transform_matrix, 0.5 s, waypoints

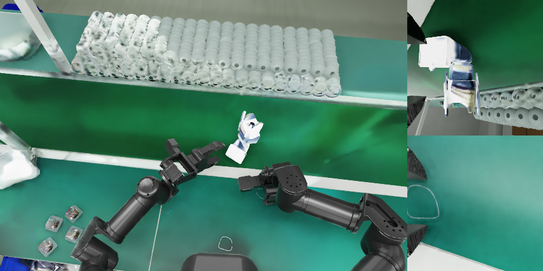R 417 -223 10, 0 0 -100, 99 16 0, 60. L 553 -48 116, 51 -75 -42, 33 -28 90, 69. Camera 79 24 1096, 49 0 -87, -1 -100 0
right matrix: -0.161 0.987 -0.002 0.417 0.987 0.161 -0.005 -0.223 -0.004 -0.003 -1.000 0.010; gripper: 0.060
left matrix: 0.793 0.331 0.511 0.553 0.600 -0.281 -0.749 -0.048 -0.105 0.901 -0.421 0.116; gripper: 0.069

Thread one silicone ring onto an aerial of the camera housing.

right matrix: -0.149 0.989 -0.003 0.416 0.989 0.149 -0.005 -0.223 -0.005 -0.004 -1.000 0.007; gripper: 0.036
left matrix: 0.793 0.332 0.511 0.553 0.601 -0.280 -0.749 -0.048 -0.106 0.901 -0.422 0.116; gripper: 0.070
